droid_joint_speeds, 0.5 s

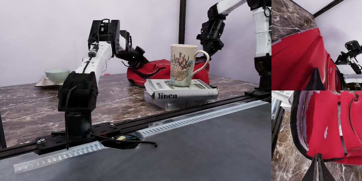R joints -3 103 82 -81 -31 -107, 293 -344 127, -12 54 -83, 99 15 -5, 6. L joints -39 158 138 -5 40 -50, 478 -122 100, 14 -93 -33, -34 -36 87, 0. Camera -552 563 269, 83 -49 -25, -51 -86 -1

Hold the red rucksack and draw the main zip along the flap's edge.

[0.00, 0.00, 0.01, -0.01, -0.01, -0.01, 1.00, 0.00, 0.00, 0.01, -0.02, 0.00, 0.01, 1.00]
